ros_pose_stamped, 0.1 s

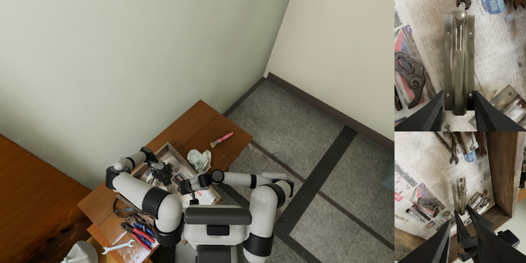R 208 149 152, 4 52 -86, -36 81 47, 27. L 283 246 50, -35 -18 -92, -46 89 0, 31. Camera -95 44 1244, 51 2 -86, 2 -100 -1
right_pose: {position: {x: 0.2077, y: 0.1492, z: 0.1517}, orientation: {x: -0.173, y: 0.947, z: 0.260, w: 0.071}}
right_gripper: {position: 0.0272}
left_pose: {position: {x: 0.2825, y: 0.2459, z: 0.0498}, orientation: {x: 0.230, y: -0.952, z: 0.047, w: 0.196}}
left_gripper: {position: 0.0314}

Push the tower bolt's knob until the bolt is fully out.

right_pose: {position: {x: 0.1997, y: 0.1739, z: 0.1182}, orientation: {x: -0.208, y: 0.951, z: 0.153, w: 0.171}}
right_gripper: {position: 0.0097}
left_pose: {position: {x: 0.2840, y: 0.2456, z: 0.0252}, orientation: {x: 0.231, y: -0.952, z: 0.046, w: 0.194}}
left_gripper: {position: 0.0000}
